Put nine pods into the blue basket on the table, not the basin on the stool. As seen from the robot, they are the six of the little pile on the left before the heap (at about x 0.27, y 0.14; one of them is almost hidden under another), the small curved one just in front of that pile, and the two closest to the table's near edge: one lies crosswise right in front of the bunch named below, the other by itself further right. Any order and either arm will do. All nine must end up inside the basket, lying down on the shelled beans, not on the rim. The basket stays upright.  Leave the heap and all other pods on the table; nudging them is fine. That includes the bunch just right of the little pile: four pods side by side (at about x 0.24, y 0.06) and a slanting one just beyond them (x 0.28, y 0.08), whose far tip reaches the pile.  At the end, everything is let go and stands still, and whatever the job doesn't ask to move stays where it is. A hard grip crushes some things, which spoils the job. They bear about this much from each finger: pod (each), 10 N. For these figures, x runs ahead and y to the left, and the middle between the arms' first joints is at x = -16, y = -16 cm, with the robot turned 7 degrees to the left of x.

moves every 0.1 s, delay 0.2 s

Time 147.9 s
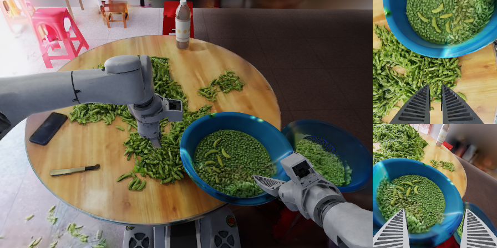C551 R564649336495565575586464537119e626613228 L478668368509598516508515402024e409564311

L473521490494486501500
L472515498496486502500
L473518495496486502500
L474519495496487503500
L475521496497488503500
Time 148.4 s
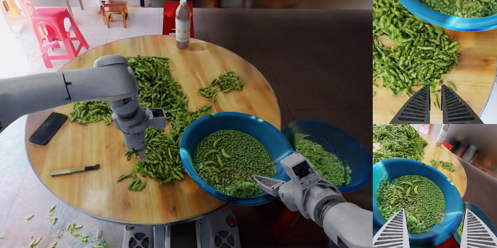C551 R564649336495565575586464537119e626613228 L465680361504600506531505405024e407564310

L477521495497490502500
L486513496498495501500
L488514494498497500500
L487516494e497496497
L487517495500498500500e498494498
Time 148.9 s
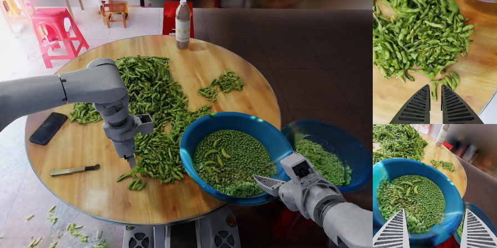C551 R564649336495565575586464537119e626613228 L454689359500600502546502411024e406565310

L496503503
L497504502
L496508498
L496508498e504491500
L497507497e507488501
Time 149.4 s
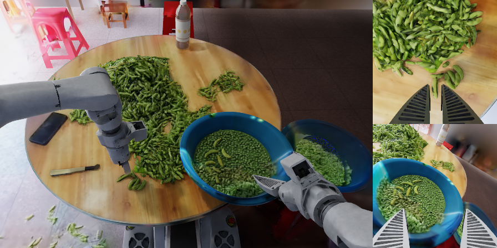C551 R564649336495565575586464537119e626613228 L449695357499600501548502412024e405564309

L501499506
L501500504
L500503500
L498504500e505493501
L498504500e506491502
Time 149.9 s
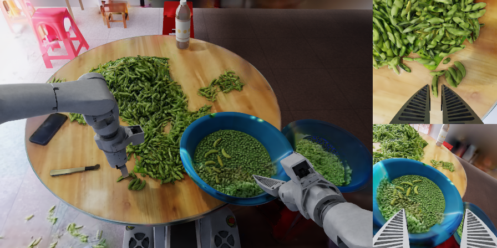C551 R564649336495565575586464537119e626613228 L447698356499600501548501412024e406562309

L503498505
L503498503
hold
L502500500
L502500500
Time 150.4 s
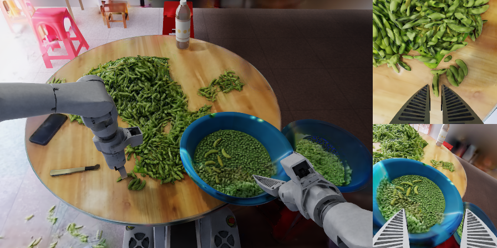C551 R564649336495565575586464537119e626613228 L445700356499600501547502412024e407560309

L502500500
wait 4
L500503501500501500500
L500507501499503500500
L500508501
L501508500
L500508500
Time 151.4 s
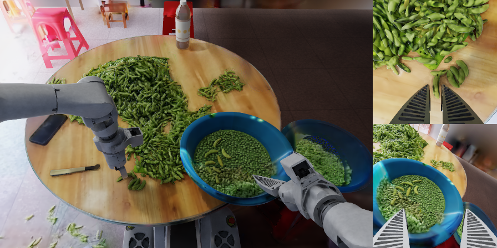C551 R564649336495565575586464537119e626613228 L446701356500600501546501411024e408560310

L499507500
L498506500e505497502
L498505501e506496502
L502501504
L501501502
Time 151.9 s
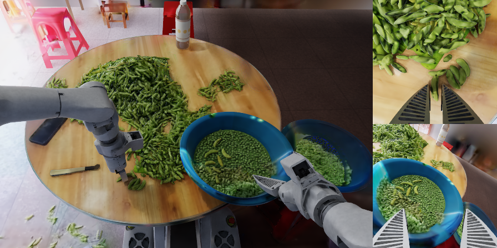C551 R564649336495565575586464537119e626613228 L445705355499600500545500411024e409561311

L500501500500500500490
L500501500500500500490
L500501500500500500494
hold
hold
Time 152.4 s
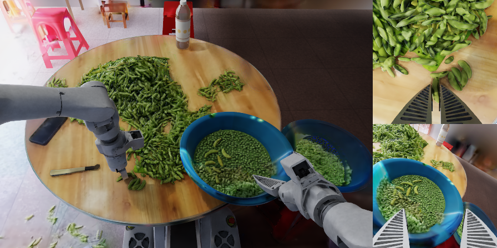C551 R564649336495565575586464537119e626613228 L446705356500600501545501411015e410561311

hold
L500497499
L500492499
L500484500
L500478500
L501485499
L501493500
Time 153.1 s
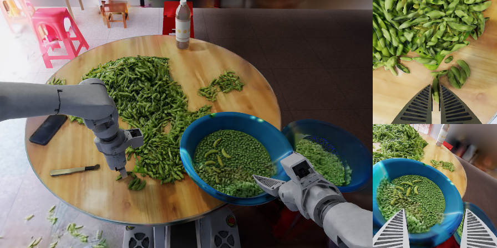C551 R564649336495565575586464537119e626613228 L445701356499600501545501411015e410559311

L500498499
L500498499
L500498499
L500498499
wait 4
L508492496501500499500
L517485491501501499500
L523478489502503499500
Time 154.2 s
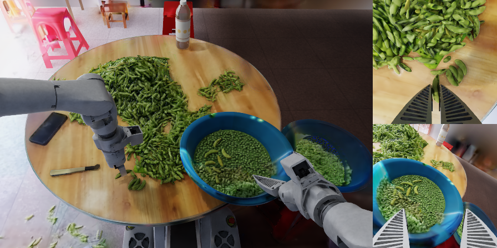C551 R564649336495565575586464537119e626613228 L446698356500600501545501411015e409556309

L527474488503504498500
L532468487504505498500
L535465486504505498500e508475493
L538464488503505498500e514472495
L541462493504505498500
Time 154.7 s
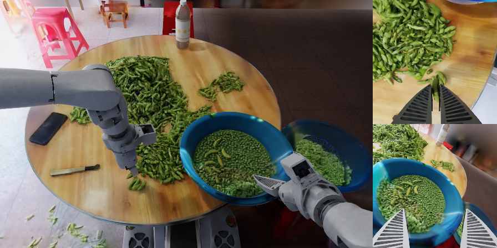C551 R564649336495565575586464537119e626613228 L461685349504600505540503409015e409550307

L540465495505504498500
L536470495504504499500
L533475498504505498500e521477495
L531479500504505498500e521478495
L533482500504505498500
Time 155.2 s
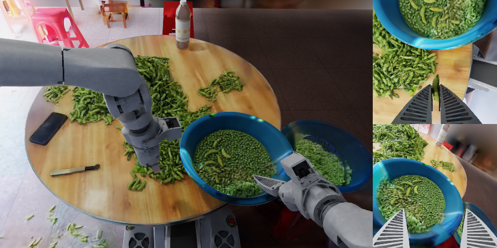C551 R564649336495565575586464537119e626613228 L480668345508599510534507406015e416539305

L535484501504504498500
L536488503504504498500
L536491505504504498500
L537498506504504498500
L538502507504504498500
